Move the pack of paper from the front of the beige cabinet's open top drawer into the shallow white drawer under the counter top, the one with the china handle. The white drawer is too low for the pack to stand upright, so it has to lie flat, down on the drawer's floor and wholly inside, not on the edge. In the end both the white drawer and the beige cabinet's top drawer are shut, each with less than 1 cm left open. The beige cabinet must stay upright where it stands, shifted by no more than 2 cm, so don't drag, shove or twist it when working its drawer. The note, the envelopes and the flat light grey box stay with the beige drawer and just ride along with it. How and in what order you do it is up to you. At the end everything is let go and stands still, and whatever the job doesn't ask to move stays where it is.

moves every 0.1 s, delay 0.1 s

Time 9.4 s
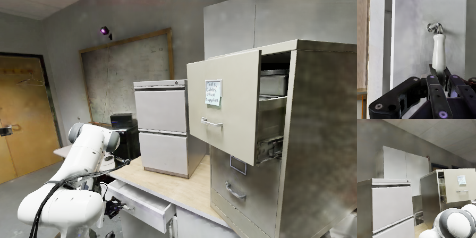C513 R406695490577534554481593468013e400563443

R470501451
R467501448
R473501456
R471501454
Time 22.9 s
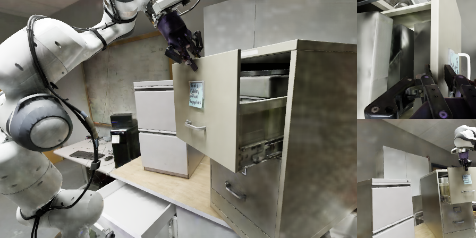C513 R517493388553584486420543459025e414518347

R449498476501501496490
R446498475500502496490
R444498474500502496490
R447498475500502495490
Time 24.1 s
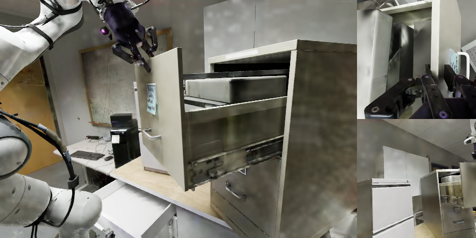C513 R485493372551585488420543458025e401526328

R471498488499503494490
R474498489499503494490
R476498490499503494490
R477498491499503494490
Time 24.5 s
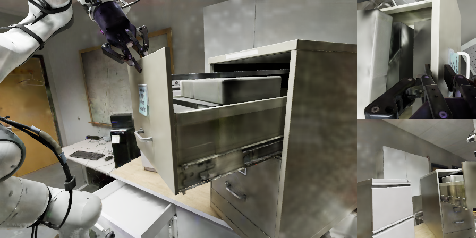C513 R480493370551585488420543458025e400527326

R477498491500503494490
R476498491500503494490
R477498491500503494490
R479498492500503495490
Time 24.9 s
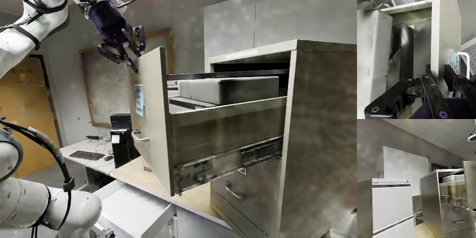C513 R478493368552585488420543458025e399528325

R481498493500503495490
R483498494500503495490
R484498495500503495490
R485498495500503495490
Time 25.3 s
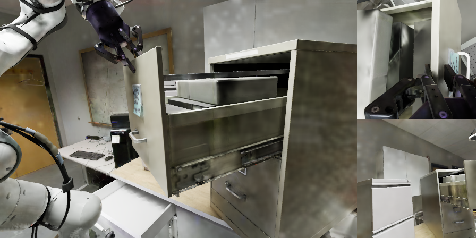C513 R476493368552585488420543458025e398528324

R485498495500503495490
R485498495500503495490
R485498495500503495490
R485498495500503495524
R485498495500503495524
R485498495500503495524
R487499495499503495517
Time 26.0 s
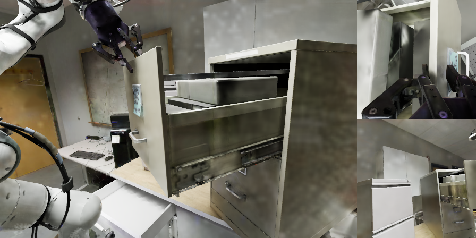C513 R474492368553584489421545459041e397528324

R494503495498503497508
R500505497498503498500
R502505498
R502505498
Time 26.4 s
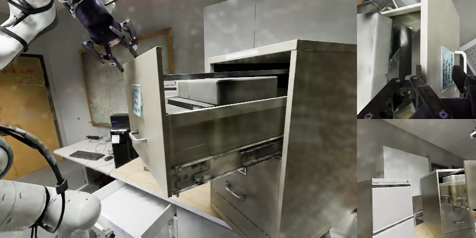C513 R472491367555582488421547460049e395529323

R502505498
R502505498
R502505498
R502505498
R505490499498501500511
R508474501498501499511
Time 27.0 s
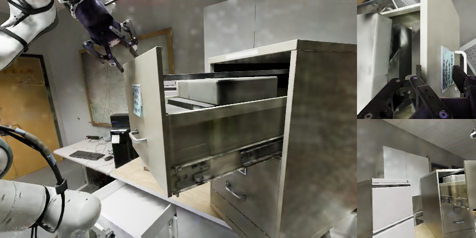C513 R472491367555582488421547461050e395529324

R512457503500501497522
R516443505500501494514
R528450512498501497516
R539462518495501501507
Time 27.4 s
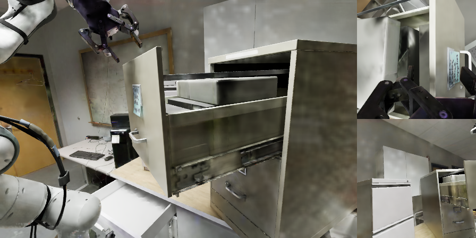C513 R473483368558581490423551462072e396526329

R537475516495501503500
R543487517493501507500
R544495518492501510500
R538498516493500510500
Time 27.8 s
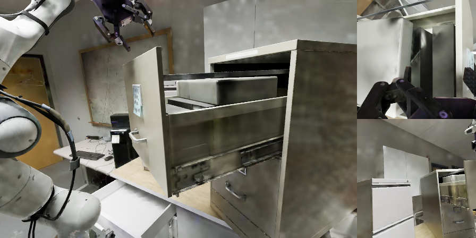C513 R482478372555583487421547461077e401520341

R532507517492500513500
R526513517491499516500
R518519514490499519500
R512520511490499518500
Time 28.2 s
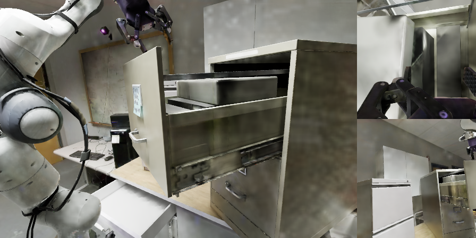C513 R492483375542588480415532459077e408516353

R506517509491499515500
R502509508494499510500
R501507505495498508500
R500506503496498507500
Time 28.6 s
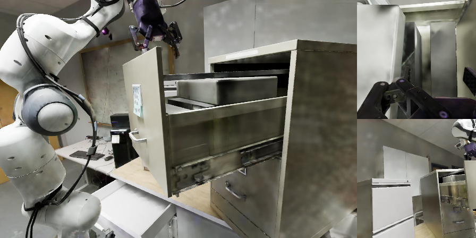C513 R494490377527592472411514457077e413515363

R501507502496498507500
R502507502496499507500
R502506502496499506500
R503506502496499506500
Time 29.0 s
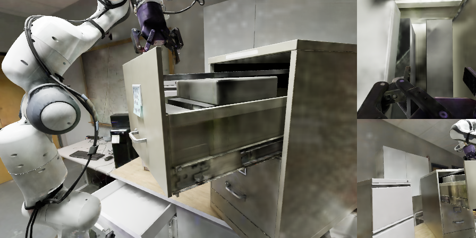C513 R493493377522593470410507456077e415516365

R502506502496499506500
R502504502496499505500
R502501502497499503500
R502499502
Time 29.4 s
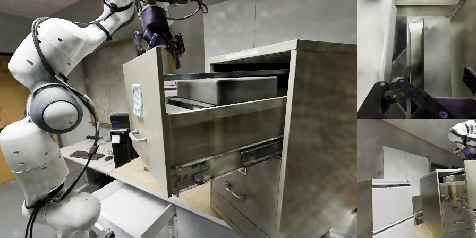C513 R494496377517593467410501456077e416516367

R502498501
R502497501
R502497501
R502497501
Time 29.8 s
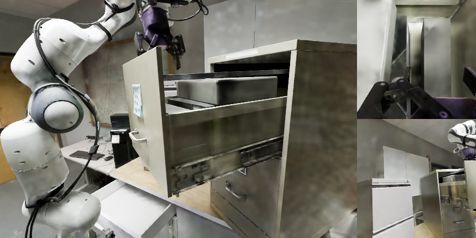C513 R494496377517593467410500456077e416516368

R501498502
R500499501
R500499501
hold
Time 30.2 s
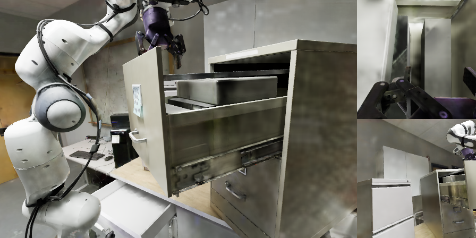C513 R494495378516593466411499455077e417516370

hold
hold
hold
hold
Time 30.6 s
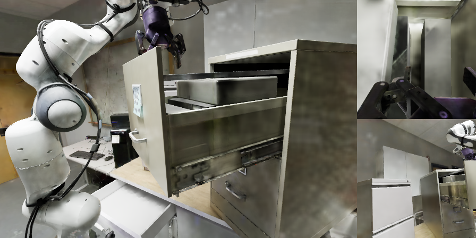C513 R494495378516593466411499455077e417516370

hold
R499516499498500505500
R497531497495500510500
R498530497495500510500
R496537496495500511500
R493541495495500511500
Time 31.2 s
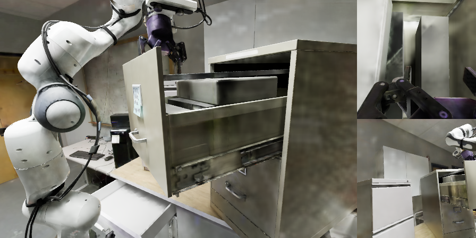C513 R494500377509592462411490456077e417516369

R489545493495500511500
R486547493496500510500
R486543495497499507500
R488540497499499503500
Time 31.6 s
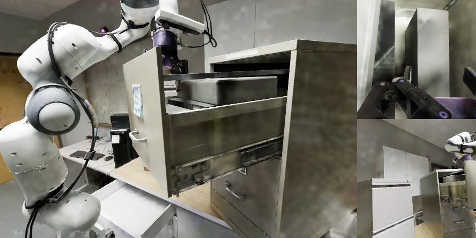C513 R492513375496590457413475457077e415516364

R489535498
R492532500
R493529500501499497500
R494526500501499496500
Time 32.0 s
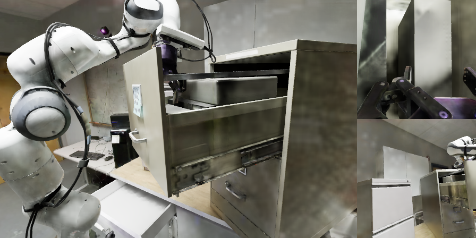C513 R489519374492589456414472458077e413516357

R496523502502499495500
R498520504502499494500
R503517506504499489500
R506514508506499486500
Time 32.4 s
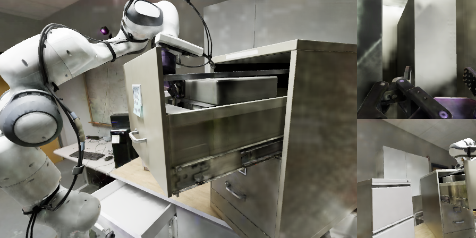C513 R489524373493590456413473458077e410517352

R504511507505499487500
R504510506506499487500
R505510507506499486500
R505510507505499487500
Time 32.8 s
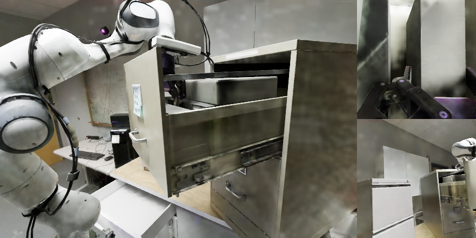C513 R491526375502592462411484457077e408518346

R504511506504499488493
R503514506502499489493
R503513506501499490495
R505511506500499492500
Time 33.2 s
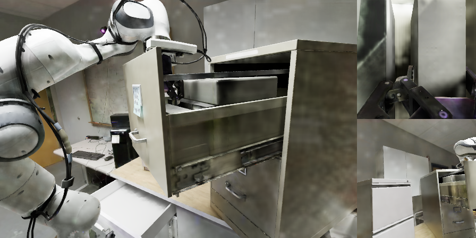C513 R490527375506594465411490456069e406519341

R505508505499499492500
R505507505499499493500
R505506505499499493500
R505505504499499493500
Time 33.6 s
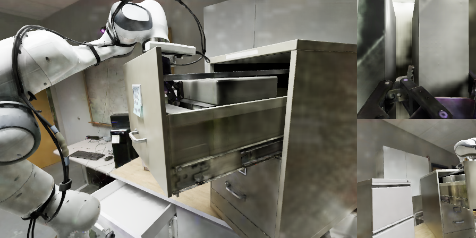C513 R490528375508594466411492456069e405520339

R504505504499499495500
R502504503499499497500
R502504502
R502502501
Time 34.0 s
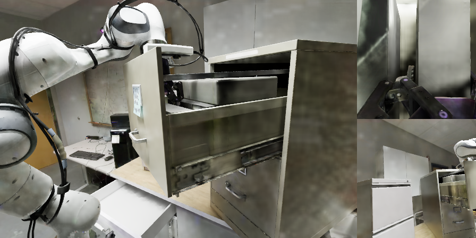C513 R491529376513593465411496455069e404521337

hold
hold
hold
R501500500500500501460
